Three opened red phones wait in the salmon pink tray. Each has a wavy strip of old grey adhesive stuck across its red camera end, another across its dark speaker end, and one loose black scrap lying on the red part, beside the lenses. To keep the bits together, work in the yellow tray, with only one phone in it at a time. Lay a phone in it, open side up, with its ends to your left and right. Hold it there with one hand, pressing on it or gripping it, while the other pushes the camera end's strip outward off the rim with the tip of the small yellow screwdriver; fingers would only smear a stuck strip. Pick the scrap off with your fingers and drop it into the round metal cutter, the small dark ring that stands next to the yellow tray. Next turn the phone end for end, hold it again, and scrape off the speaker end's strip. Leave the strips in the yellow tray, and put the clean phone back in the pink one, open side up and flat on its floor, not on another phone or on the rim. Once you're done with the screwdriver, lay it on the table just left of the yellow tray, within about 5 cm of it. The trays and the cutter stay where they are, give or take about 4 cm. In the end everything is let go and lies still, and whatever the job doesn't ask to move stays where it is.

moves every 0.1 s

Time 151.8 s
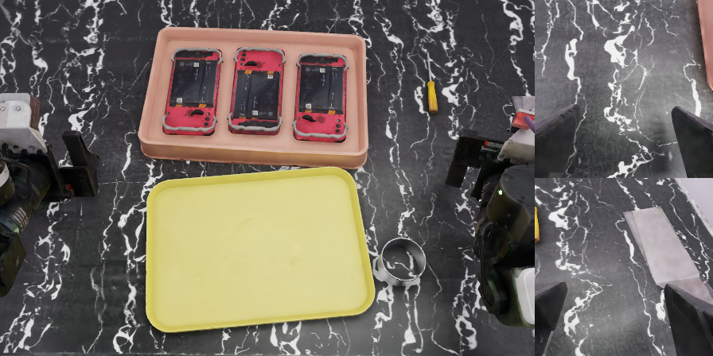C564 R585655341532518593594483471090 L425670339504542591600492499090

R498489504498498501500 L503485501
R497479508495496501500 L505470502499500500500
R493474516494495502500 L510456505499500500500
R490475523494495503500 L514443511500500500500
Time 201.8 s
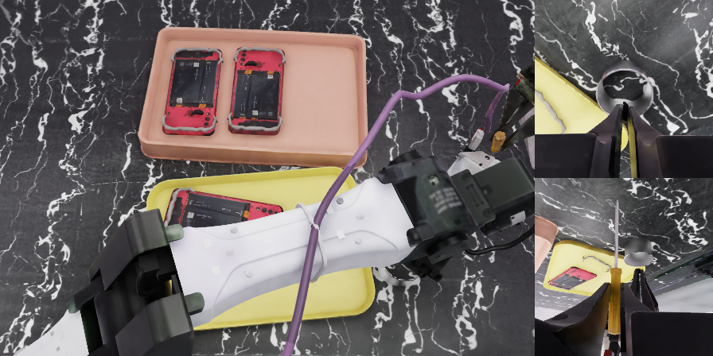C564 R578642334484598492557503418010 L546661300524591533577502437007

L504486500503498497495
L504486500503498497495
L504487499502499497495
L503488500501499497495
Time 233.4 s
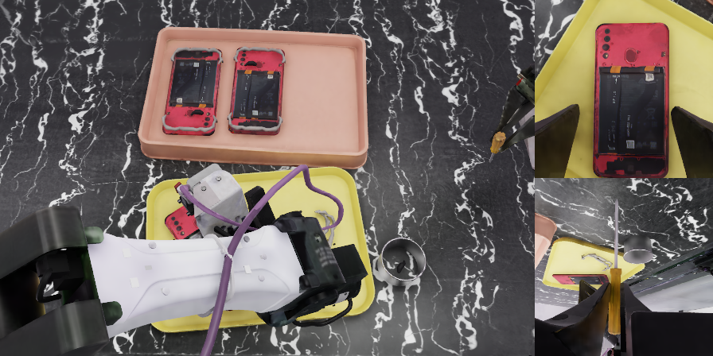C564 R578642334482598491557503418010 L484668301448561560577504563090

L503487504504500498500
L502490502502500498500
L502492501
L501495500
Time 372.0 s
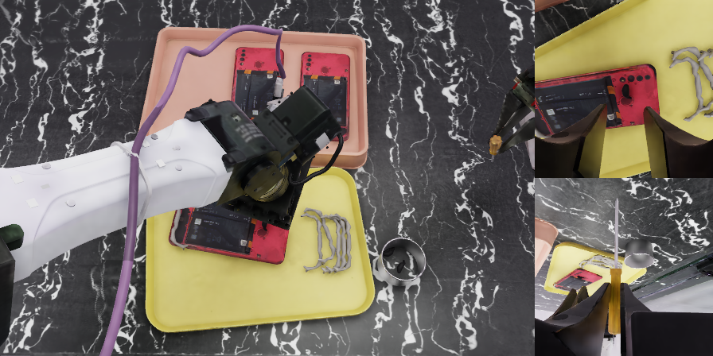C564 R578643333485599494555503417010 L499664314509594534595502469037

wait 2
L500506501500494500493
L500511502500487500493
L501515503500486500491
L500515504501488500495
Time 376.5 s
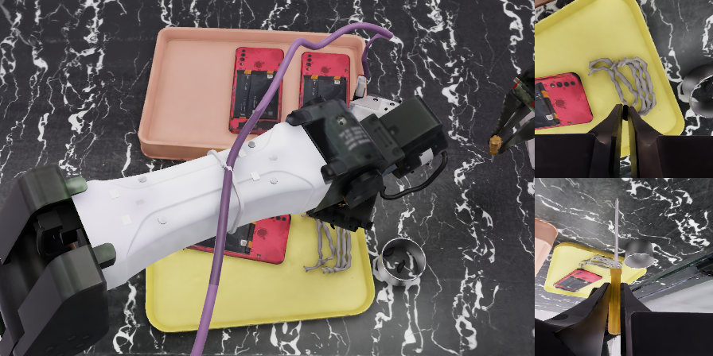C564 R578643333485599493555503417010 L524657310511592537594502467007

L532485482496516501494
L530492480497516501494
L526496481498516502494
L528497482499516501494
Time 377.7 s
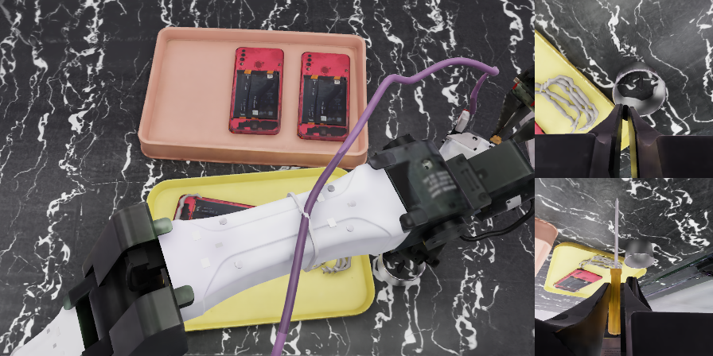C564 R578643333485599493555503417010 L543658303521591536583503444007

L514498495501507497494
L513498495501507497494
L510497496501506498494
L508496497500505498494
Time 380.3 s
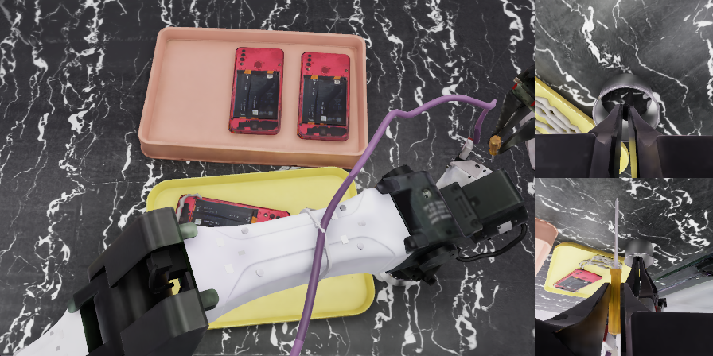C564 R578643333485599493555503417010 L546669301524591534578503438007

L503498501
L502498502501499498514
L501498502501499498514
L500499502501499499513
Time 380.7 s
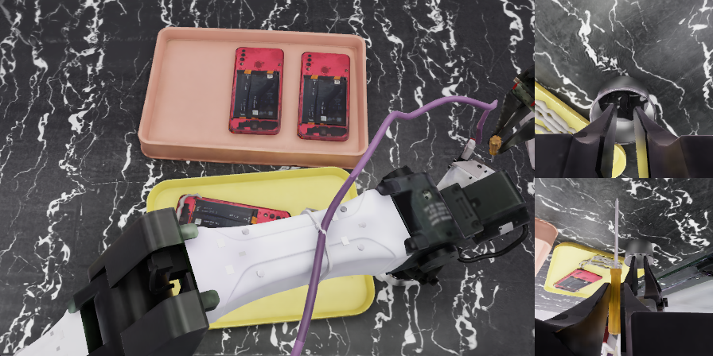C564 R578643333485599493555503417010 L547669301526590535578502438018

L499499501
L500496502
L500495502
L500494502
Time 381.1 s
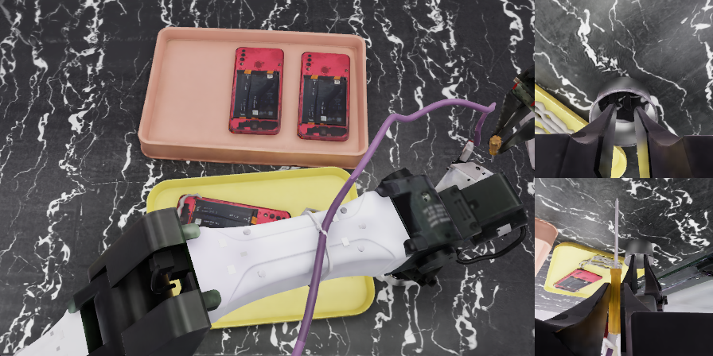C564 R578643333485599493555503417010 L547670301526590535578502438019

L499483501501502499500
L498471501501505499500
L493458502500509500509
L488445503499514501509
L475452504496519503517
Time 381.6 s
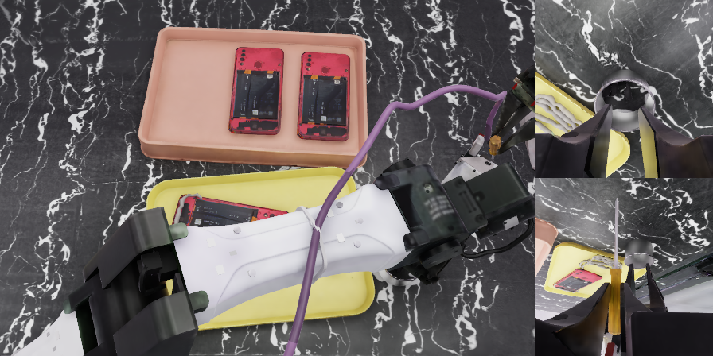C564 R578643333485599493555503417010 L547665301527590534575503434027

L461467506493522506511
L461485505493518507508
L456500505491519510511
L456508501490521512511
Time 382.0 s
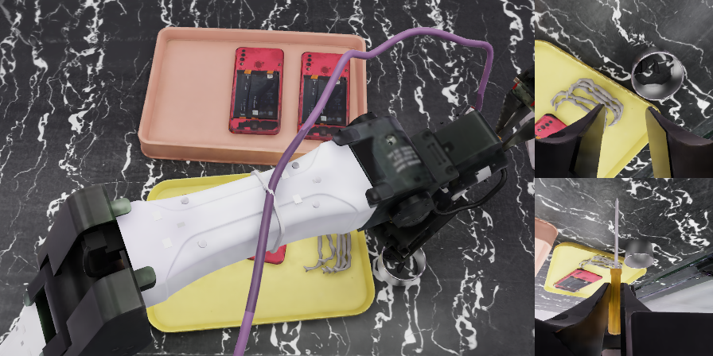C564 R578643333485599493555503417010 L536656306528592527564503423044

L463508497491519511508
L459504498491520511512
L457500501492522510511
L463498499493519508508
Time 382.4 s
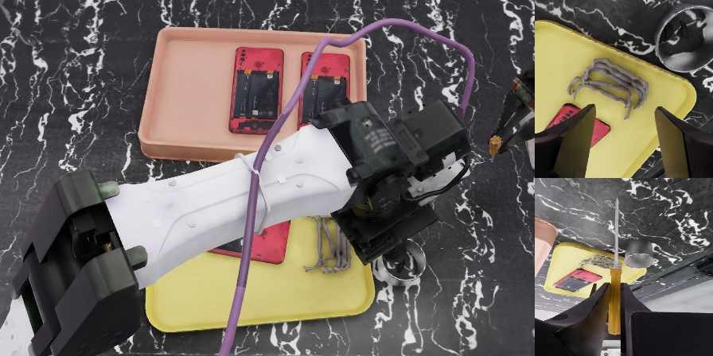C564 R578643333485599493555503417010 L526659307521596517550505414058

L458499500492520509511
L456501500492521510511
L462501497492519509508
L457502499492520510511
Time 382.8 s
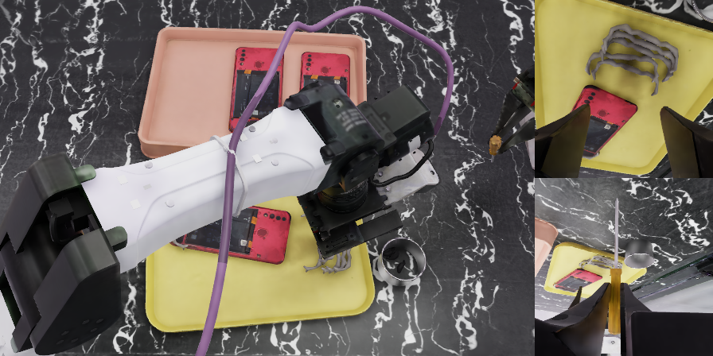C564 R578643333485599493555503417010 L516660310515598511536505407070

L455501499493521511511
L461501497493518510508
L457501498493520511509
L459502499494520511508
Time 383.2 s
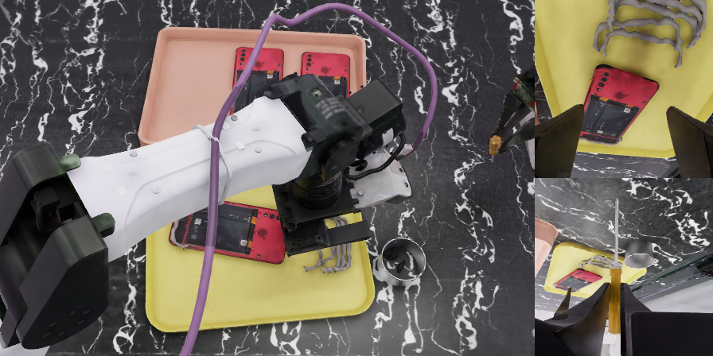C564 R578643333485599493555503417010 L506661312508599507521505402083

L462502497494518510506
L464503498495517510500
L468502499496517510500
L469503499496516510500
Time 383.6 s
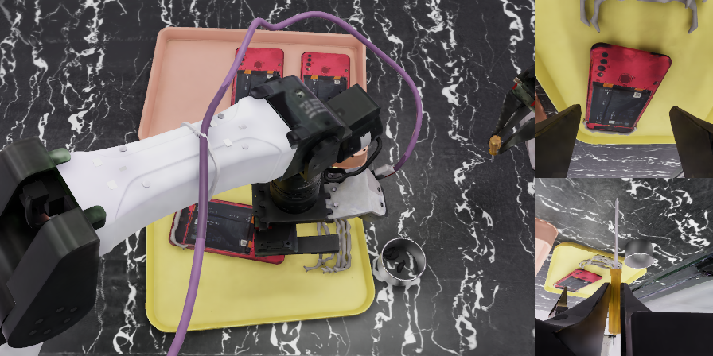C564 R578643333485599493555503417010 L499663313502600504507504400086

L472502499497514509500
L475502499497512508500
L478501499497510507500
L480500499497509506500
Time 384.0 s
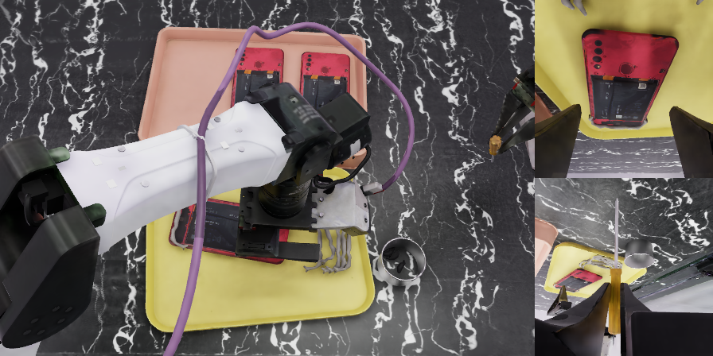C564 R578643333485599493555503417010 L494665313495600504495504400086

L481500499497508506500
L481501499498508506500
L482500500498508506500
L485499499498506504500
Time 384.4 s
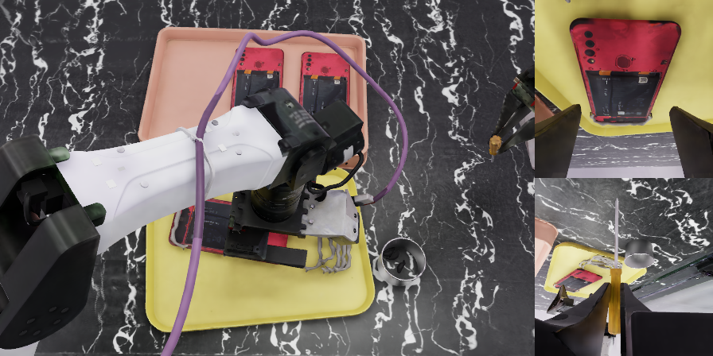C564 R578643333485599493555503417010 L491666313492600504489503401086

L489498500498504503500
L491497499498503502500
L492497499498502502500
L492497499497501501500
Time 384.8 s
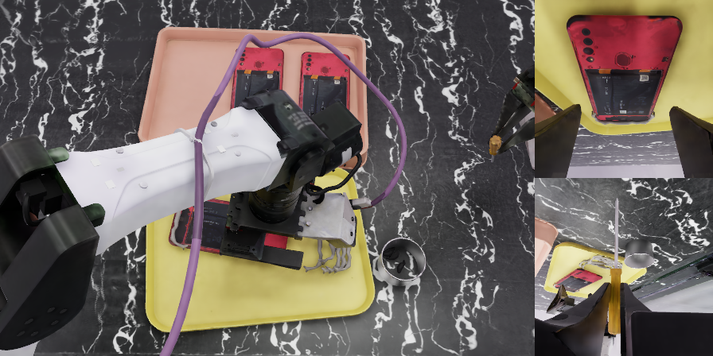C564 R578643333485599493555503417010 L490666314491599505486504401086

L492497499497501502500
L493497498497501501500
L495498497
L497498496
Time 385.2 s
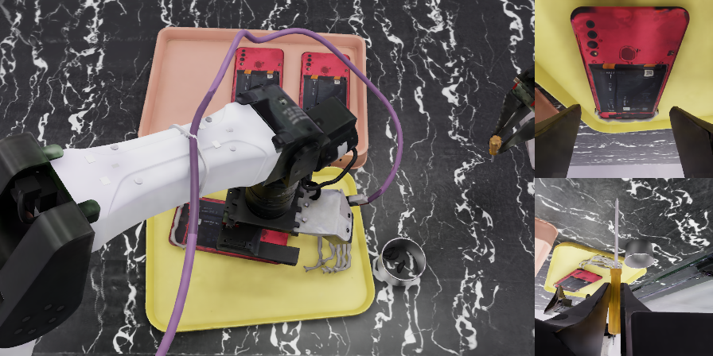C564 R578643333485599493555503417010 L489666315491599505485504401086

L497499496
L498500496
L499501497
L500501498
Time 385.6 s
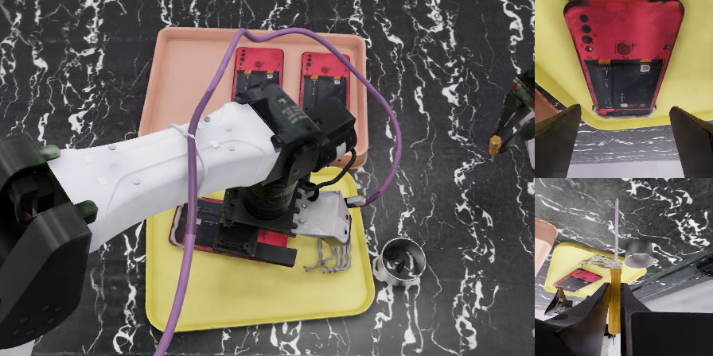C564 R578643333485599493555503417010 L488665314490599504485502401086

hold
hold
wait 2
L501508500
L501514500
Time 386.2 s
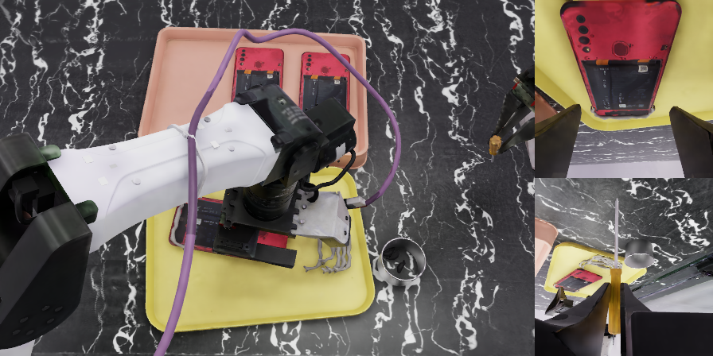C564 R578643333485599493555503417010 L488665314489599503485501401086

L501516501
L503517502
L506517504
L506517505
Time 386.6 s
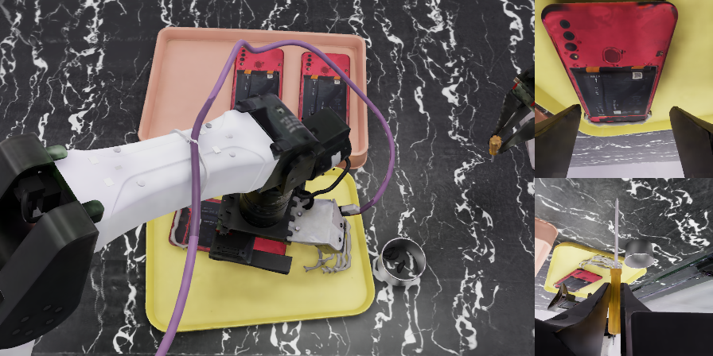C564 R578643333485599493555503417010 L487668313488599502485500401086

L506517505
L506516504
L505517504
L505518503
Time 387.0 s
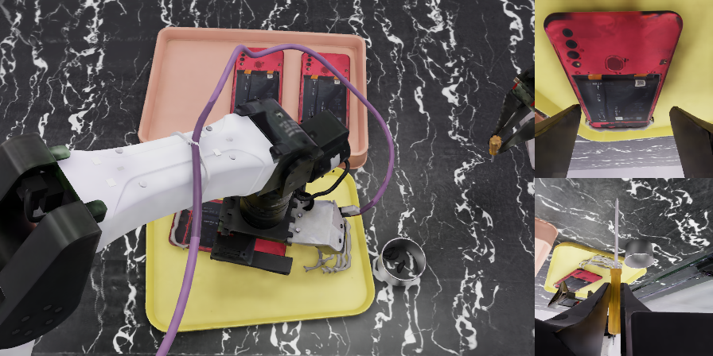C564 R578643333485599493555503417010 L487670313490599503485501401086

L504517503
L504516503
L504514503
L503514502
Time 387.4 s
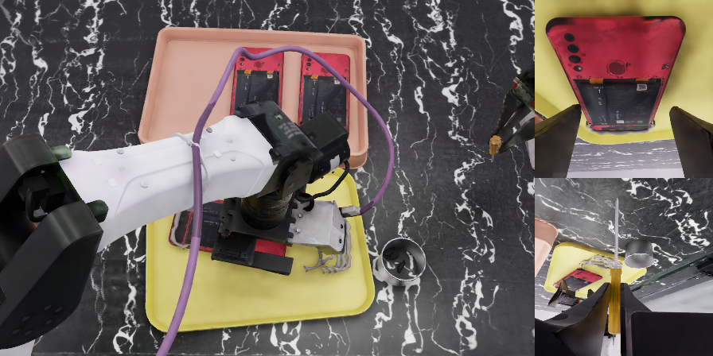C564 R578643333485599493555503417010 L488671313490599504485502401086

L503513502
L503513502
L502512502
L502508501
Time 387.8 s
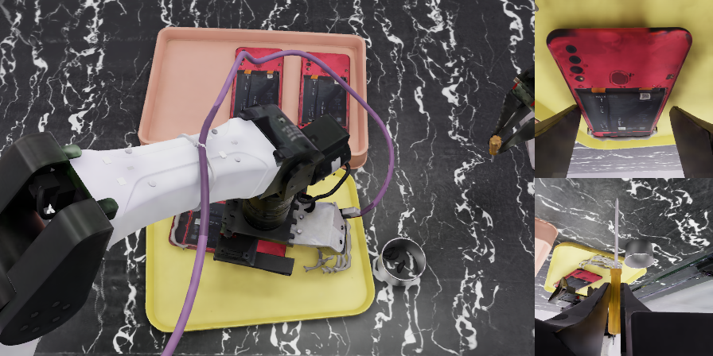C564 R578643333485599493555503417010 L488673314490599504485502401086

L501505500
hold
hold
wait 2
L499500501
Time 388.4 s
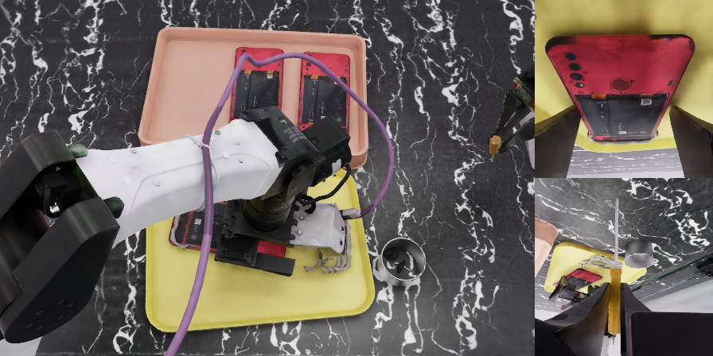C564 R578643333485599493555503417010 L488674314490599503485502401086

L499501501500499500476
L499501501500499500476
L499500499499499500481
L499500499499499501482
L499500499499499501482
L499488499
L500476499500500500490
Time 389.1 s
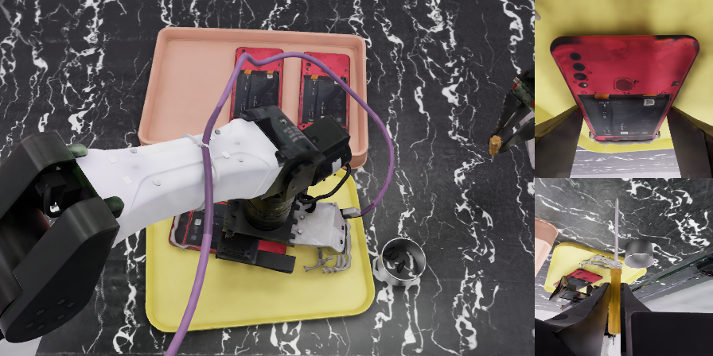C564 R578643333485599493555503417010 L488674314490599503485502401081

L495466500500496500490
L488457500501492500490
L479456501502487500490
L472456501503483500490
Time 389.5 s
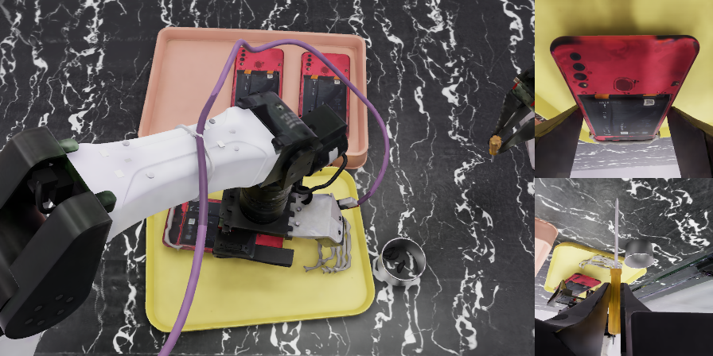C564 R578643333485599493555503417010 L486670314488599500492499400081

L478460501504463500490
L486466499504445500490
L493474497503429500490
L499479497503421500490
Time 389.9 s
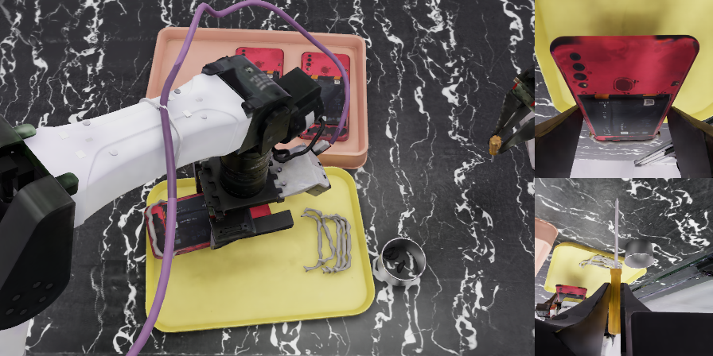C564 R578643333485599493555503417010 L481664314490599497539501408081

L500485495501417501490
L500489493500415502490
R487501495 L502489493499414502490
R474502490499500501490 L503489494500414502490
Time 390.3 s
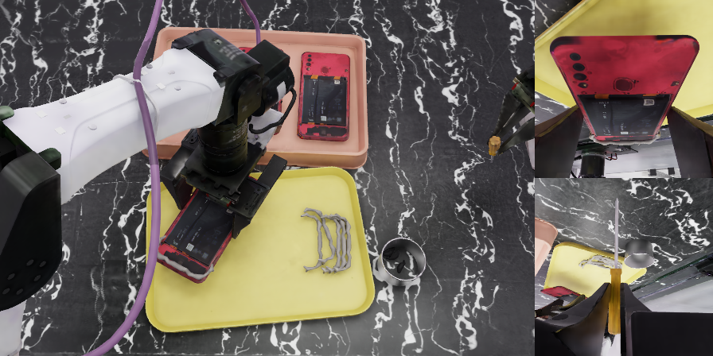C564 R576643332485599493556502417010 L480664312493599490593502463081

R462504485 L503489494500422501490
R456503485 L504485497503430500490
R456503487501503502490 L508479501506437499490
R468502493501504502490 L509476504507454497490
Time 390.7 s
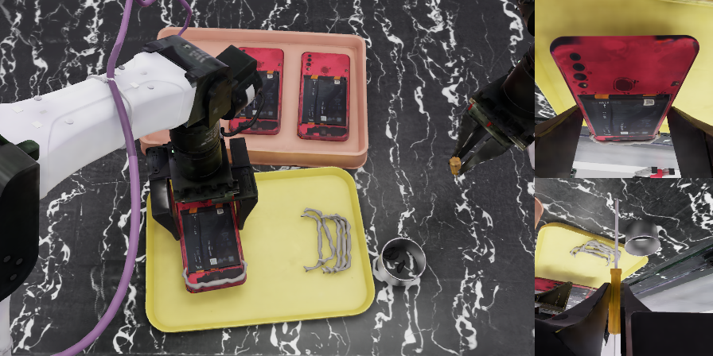C564 R563644326486599491559501419010 L481665309497599484596508527081

R468503494501505502490 L509478505507455498490
R466505493500505502490 L506482505506454498490
R459506489500504502490 L504484504505449499490
R466503492500503502490 L503482505505459498490
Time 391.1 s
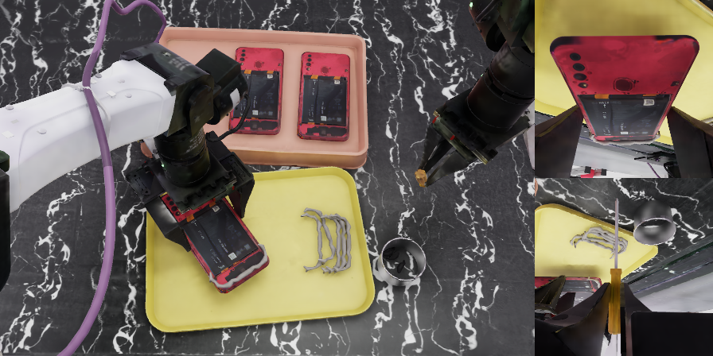C564 R553646323485598490559501419010 L482665308500599485576509564081

R466503493500504502490 L505481507506457498490
R465503492500505502490 L506481508506455497490
R459505488499505502490 L504483506506449498490
R465503490499504502490 L503482506506459498490
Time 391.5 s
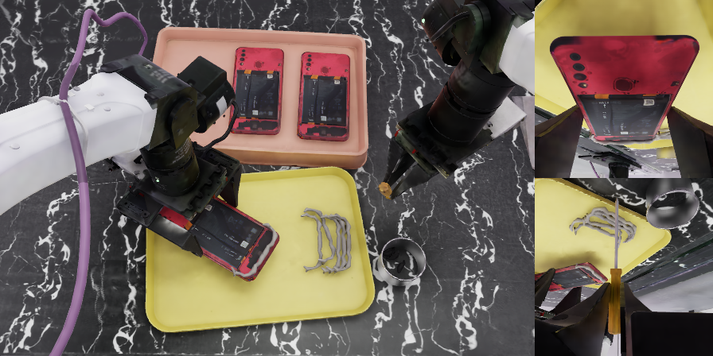C564 R542647319484598490560501420010 L483665308504599488544509589081

R465503492500505503490 L504485507506468498490
R465504492500506503490 L505489508506476497490
R459505488499505502490 L504493506506479498490
R465503490499504502490 L503492505505484498490
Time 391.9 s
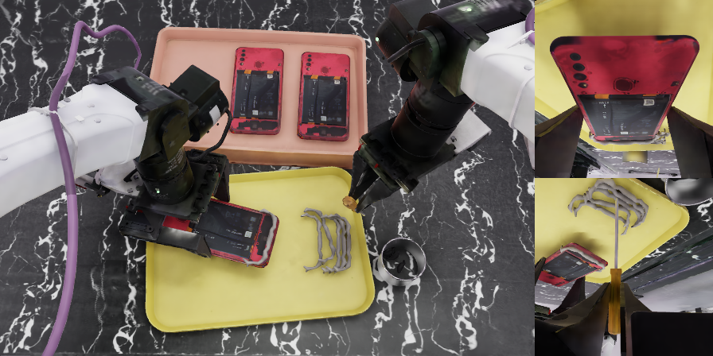C564 R533648316483598489559501419010 L484666309506599489523509597081

R464503492499504503490 L504496505506489498490
R464505494499505502490 L505501507507494497490
R459507492499505502490 L504508505507497497490
R465507492498504502490 L504504505506498498490
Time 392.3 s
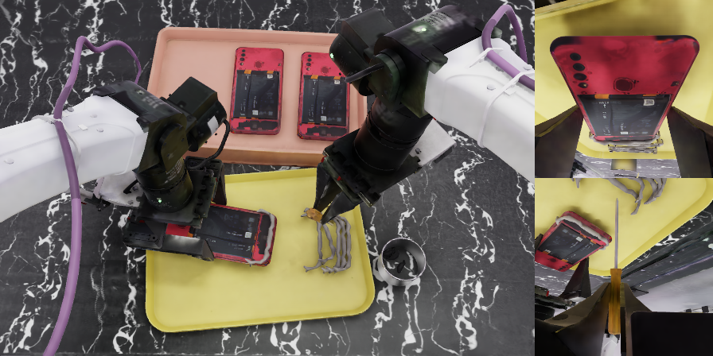C564 R522648312482598490559503419010 L484670309507599490514509599081

R467509497498504502490 L505503506506499498490
R472511503498505501490 L506502507506500498490
R471512505498504500490 L504505505505500498490
R472509505498503500490 L503506502504500499490
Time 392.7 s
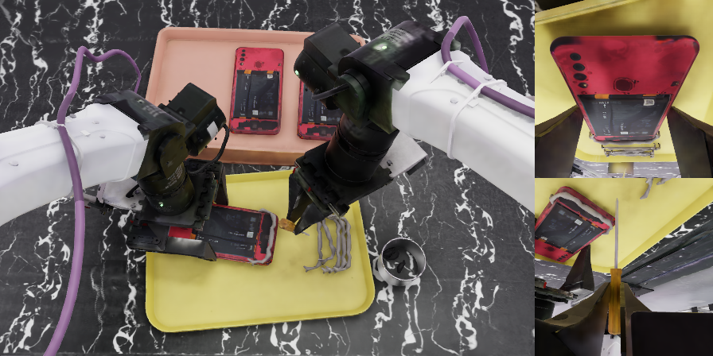C564 R513651309482598489558502419010 L484673310509599493513506599081

R475505508499503501490 L503504502503500500490
R480504509500504501490 L503501503503500500490
R483505508500503501490 L502502502
R483505507 L502503502
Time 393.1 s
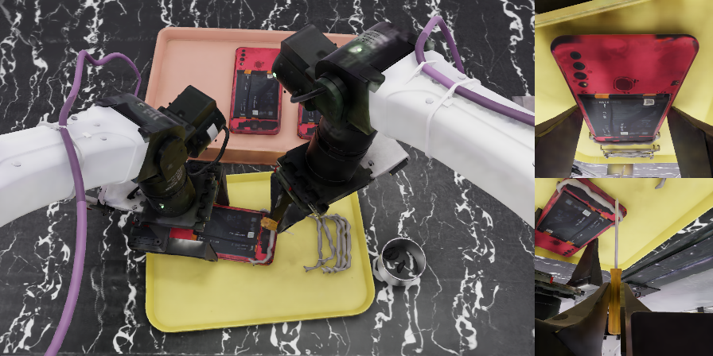C564 R509651310481598489557502418010 L484674310509599493513506599081

R483505507 L502503502
R484505508 L502504501
R485505507 L502505501
R488505507 L501505501
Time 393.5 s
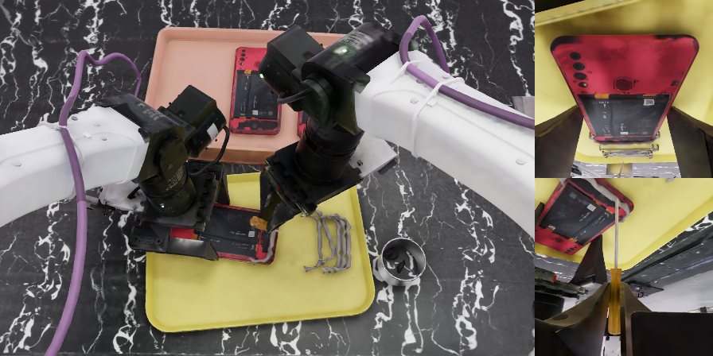C564 R506652310481598490557502418010 L485674311510599494513505599081

R491504506 L501505500
R493504506 L500505500
R493504506 L500505500
R494504506 L500505500
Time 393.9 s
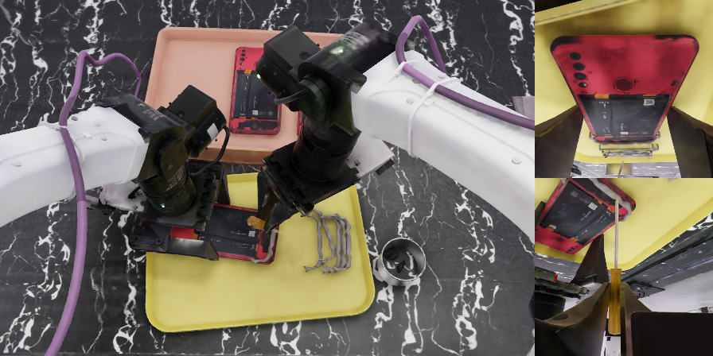C564 R505652310481598490557502418010 L485674311510599494513505599081

R494504506 L500504500
R494503505 L500504500
R496502503 L500504500
R498500501 L500505500
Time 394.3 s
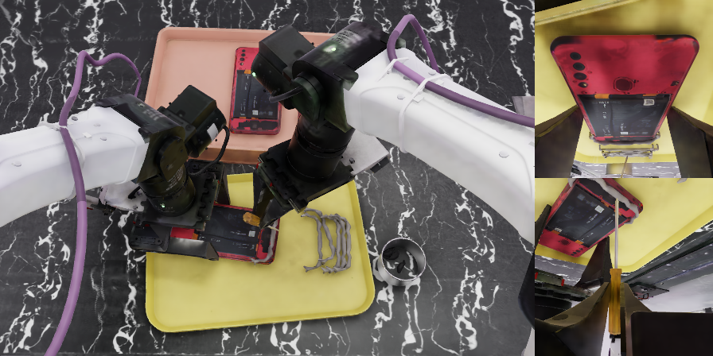C564 R504653312481598490556502417010 L485674311510599494513505599081

L500504500
L500505500
L500504500
L500504500
R492501499 L500503500501500501490
R485503499 L500502500500500500490
R484507499
